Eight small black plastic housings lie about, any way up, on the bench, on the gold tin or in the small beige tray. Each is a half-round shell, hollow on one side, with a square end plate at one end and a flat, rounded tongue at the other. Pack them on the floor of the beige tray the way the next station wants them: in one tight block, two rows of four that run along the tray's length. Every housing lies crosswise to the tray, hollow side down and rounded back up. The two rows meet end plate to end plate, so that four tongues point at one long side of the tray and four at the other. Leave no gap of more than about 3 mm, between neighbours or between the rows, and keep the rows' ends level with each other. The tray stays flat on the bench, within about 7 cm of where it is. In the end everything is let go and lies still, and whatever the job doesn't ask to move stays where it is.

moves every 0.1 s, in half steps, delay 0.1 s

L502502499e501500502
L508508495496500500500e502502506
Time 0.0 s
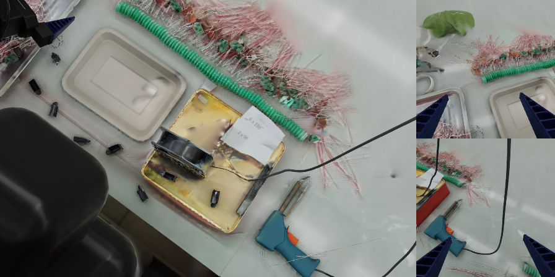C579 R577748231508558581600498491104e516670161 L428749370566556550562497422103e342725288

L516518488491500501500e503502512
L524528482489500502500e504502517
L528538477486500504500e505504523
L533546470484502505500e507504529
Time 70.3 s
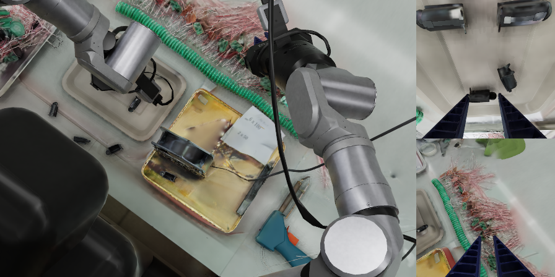C579 R526748351471571564591500541019e546668247 L443798350473594521439500421038e423685348

L500500500500498500493e477526508
L500500500500498500495e470532509
L498496497500498500495
L501488502500500500495
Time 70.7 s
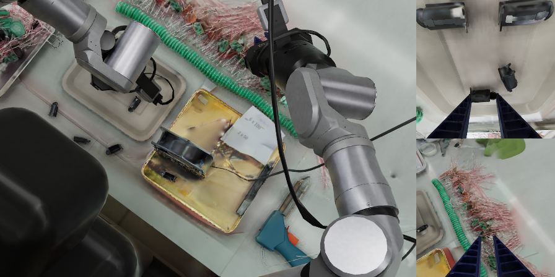C579 R526748351471571564591500541019e546668247 L443798350473594520440500420036e420687349

L499480503500500500505
L499474503e475504509
L501482502e478510507
L500494500
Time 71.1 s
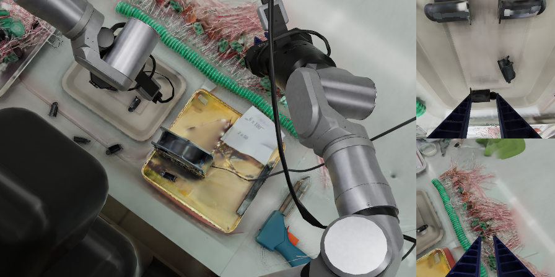C579 R526748351471571564591500541019e546668247 L443795350473594520440500420036e419686350

L498498504
L498498504
L498498504
L498498504
hold
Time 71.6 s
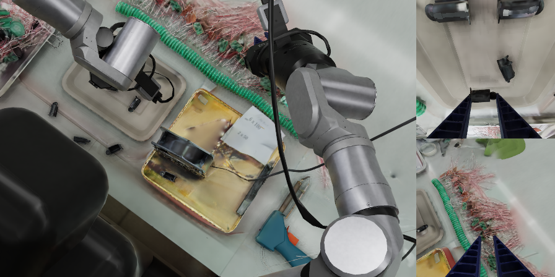C579 R526748351471571564591500541019e546668247 L443794350473594520440500420036e418687350

hold
hold
hold
L503490498487500491500
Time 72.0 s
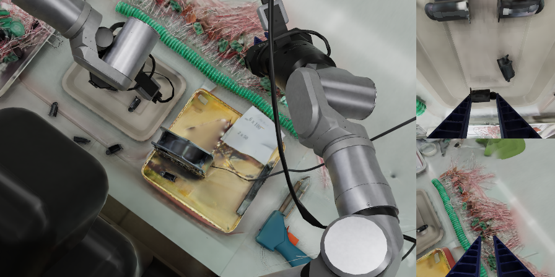C579 R526748351471571564591500541019e546668247 L443794350473594520440500420036e415686351

L504480495474498481500
L511482484471496476500
L516490469472496475500
L521498458471498473500
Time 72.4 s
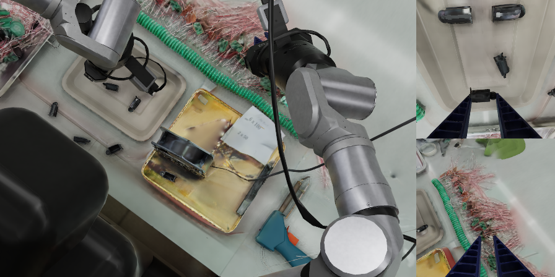C579 R526748351471571564591500541019e546668247 L445791347487599501440493420036e405684354

L521500458471498473500
L521502458471498473500
L521504463473498472500
L519506467474498471500
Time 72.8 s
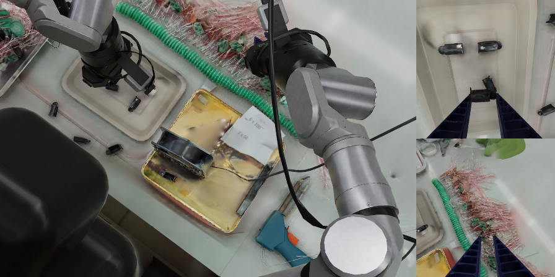C579 R526748351471571564591500541019e546668247 L450792339507598481438489422036e393684355

L516506469476498470500
L513506475476498470500
L510508479478496469500
L510510489480494468500
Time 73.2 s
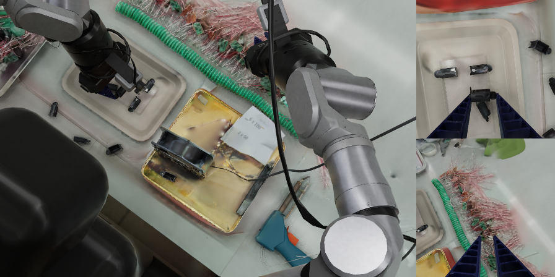C579 R526748351471571564591500541019e546668247 L453792333529589465436490424036e382689353

L505512490481494470500
L503514498481492470500
L503514501480492468500
L500514504482490469500
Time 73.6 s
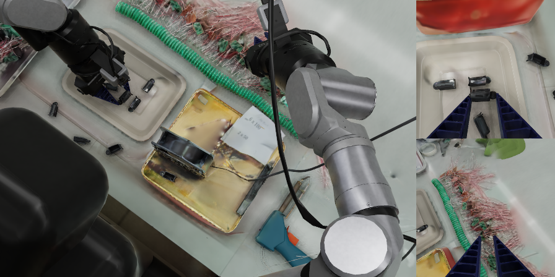C579 R526748351471571564591500541019e546668247 L454794330547576455435494424036e374697349

L499514503482488469500
L499512503482488469500
L499510506482486469500e485558462
L500512507489490483500e499534479
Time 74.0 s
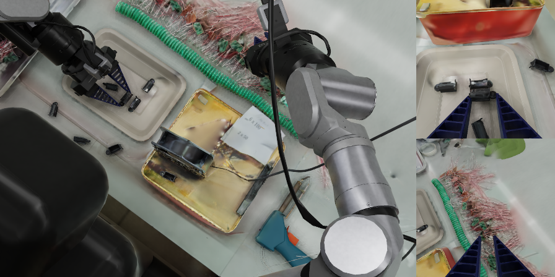C579 R526748351471571564591500541019e546668247 L455795330568553449440501420036e367709342

L497518507
L501508502
L499504503
L499502503500500500514
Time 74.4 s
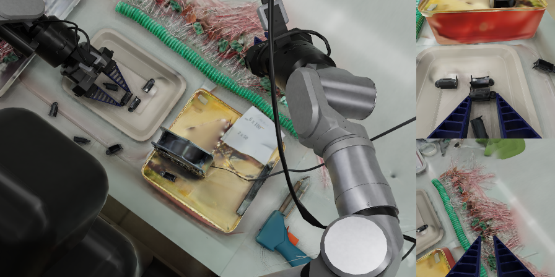C579 R526748351471571564591500541019e546668247 L455798331570551450441500419036e367712340

L501502502500500500508
L501496502
L501488502
L501478502
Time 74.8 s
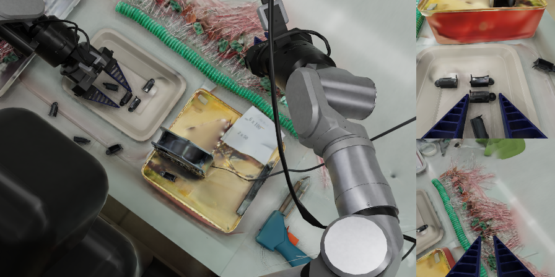C579 R526748351471571564591500541019e546668247 L454797331569551450441500419044e366712340

L503472501
L503470501500500500506
L503468501500500500506
L503480501500500500505
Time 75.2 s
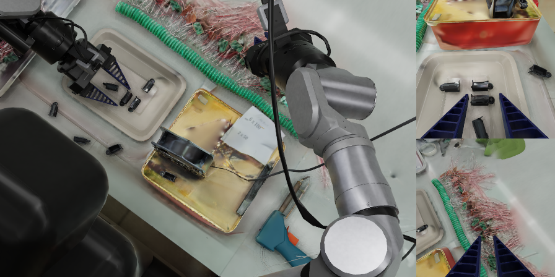C579 R526748351471571564591500541019e546668247 L454791331569552450442500419048e365708341

L503494501
hold
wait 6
L495500503512510504500
L488500508527518509500
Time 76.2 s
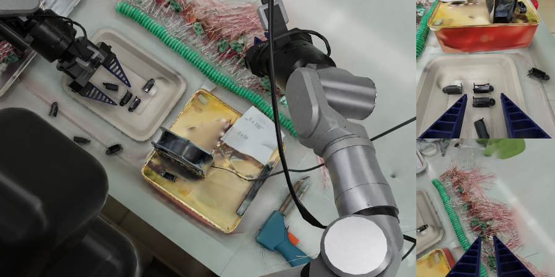C579 R526748351471571564591500541019e546668247 L454791331567554450439501420050e364705343

L489496509533524510500
L489496502530524509500
L490498504530524509500
L490498504531524511500
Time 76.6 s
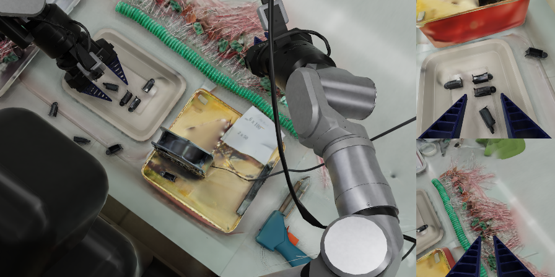C579 R526748351471571564591500541019e546668247 L451791333554570454427513433050e366697347

L493496504531524511500
L492496503530524509500
L492498503530524509500
L492498503530526509500
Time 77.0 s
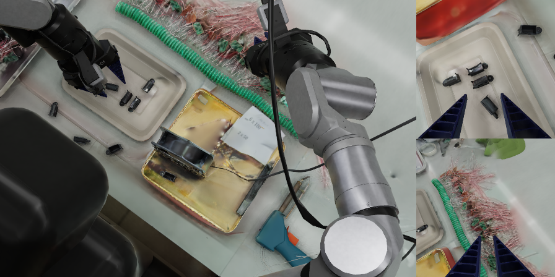C579 R526748351471571564591500541019e546668247 L449791335541584464416519450050e370689350

L494496502530526509500e534462516
L493496500531524511500e533466515
L496496500531524511500
L493498497528526511500
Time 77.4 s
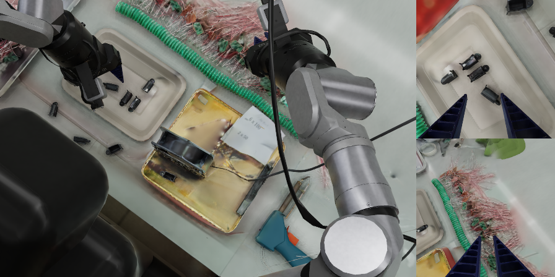C579 R526748351471571564591500541020e546668247 L448791337529593478407522469050e376684353

L494500499528526511500
L494500499529524512500
L496498498529524512500
L496498498530524509500
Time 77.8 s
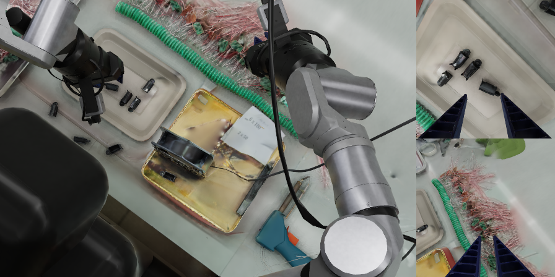C579 R526748351471571564591500541020e546668247 L447791338518598495402518490050e383684354

L494498499530524509500
L493498497529524512500
L496498498529524512500
L496500498528524511500
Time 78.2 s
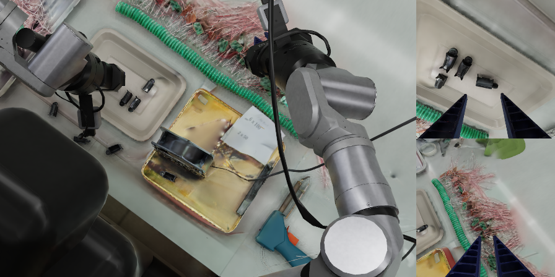C579 R526748351471571564591500541020e546668247 L446791339511598515401510510050e391687354

L496500498529524512500
L494500499529524512500
L498500497516514506500
L498500497504504502500
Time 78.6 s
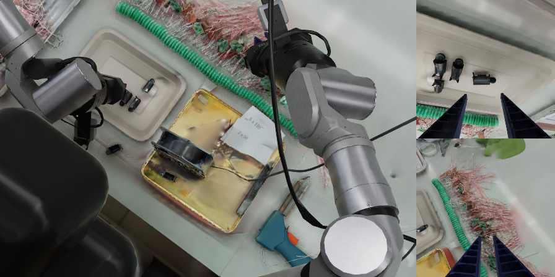C579 R526748351471571564591500541019e546668247 L445791339508595531403500525050e399691354

hold
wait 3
L500516500
L500530500500502500500
L497526502
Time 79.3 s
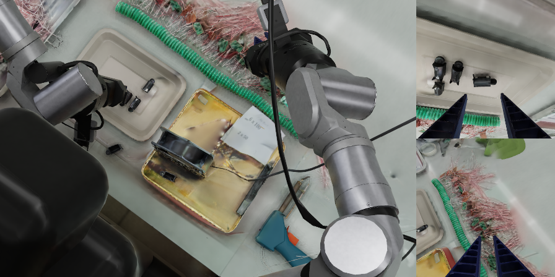C579 R526748351471571564591500541019e546668247 L446793339508595532403500526050e400693353

L497520502
L499520503500502500500
L498518501
L498514501e488520496
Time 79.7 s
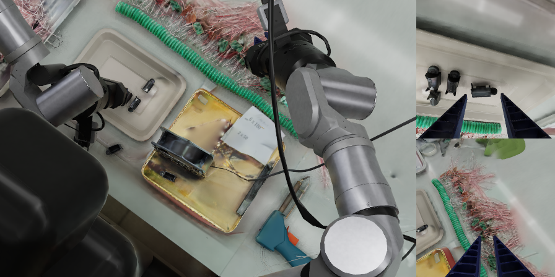C579 R526748351471571564591500541019e546668247 L445797339508595532404500526050e400695352

L500510500e485520495
L498506501
L500502504500500500480
L500500504500500500480
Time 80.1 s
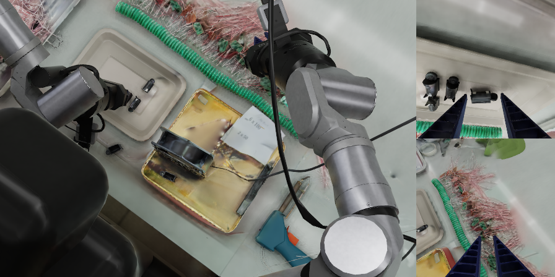C579 R526748351471571564591500541019e546668247 L445798339508595531404499527043e398698352

L499500503502500499488
L501500502500500500495
L499494498500500500495
L500488500500500500495
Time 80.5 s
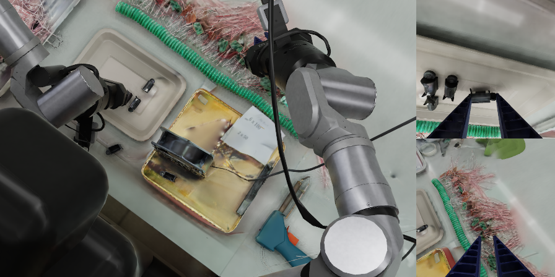C579 R526748351471571564591500541019e546668247 L445798339508595531404499527036e398697352

L501480502500500500505
L501476502
L503484501
L502494499
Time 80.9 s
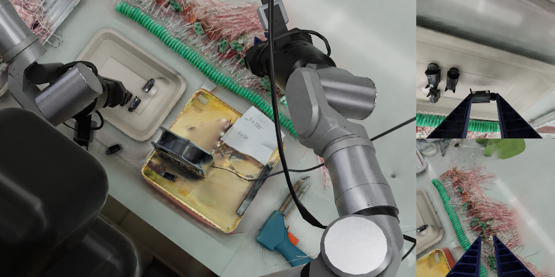C579 R526748351471571564591500541020e546668247 L445795340508595531404500526036e397695353

hold
hold
L502494499488490496500
L501488497475482490500
L506484501471478488500
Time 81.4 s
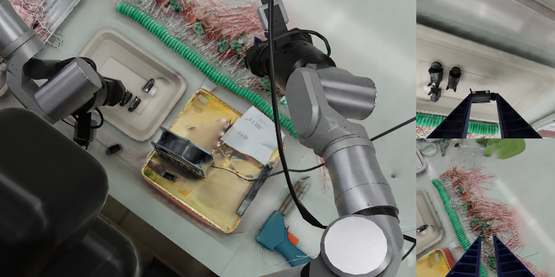C579 R526748351471571564591500541019e546668247 L445794339508596525402503522036e395693353

L507486496471476488500
L511490495471476488500
L510496494472476489500
L511502495472476489500
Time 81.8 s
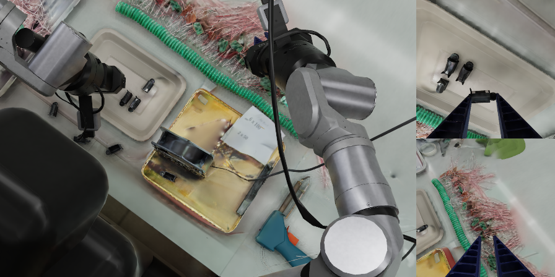C579 R526748351471571564591500541020e546668247 L447792337515599503401515501036e385687354

L508504495472476489500
L506506498472476489500
L506508498469476489500
L504510502470476491500
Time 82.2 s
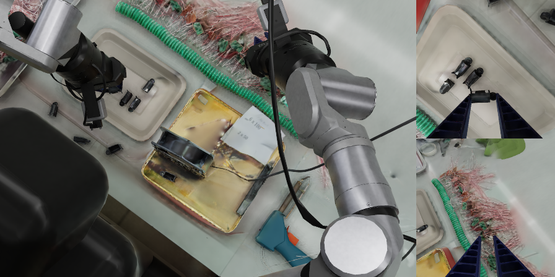C579 R526748351471571564591500541020e546668247 L449792334524596484404520481036e380686353

L500510504472476489500
L500510504472476489500
L499510506472474489500
L502510506472474489500
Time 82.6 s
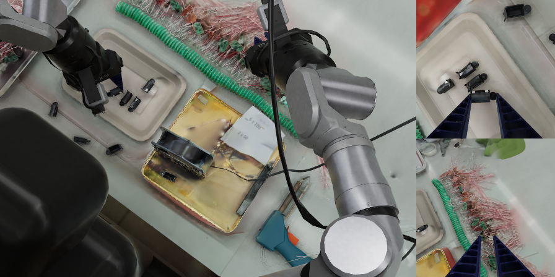C579 R526748351471571564591500541020e546668247 L449794334535588468411521461036e374689352

L499510506470474491500
L499508506470476491500
L498508504470476491500
L498510504470476491500
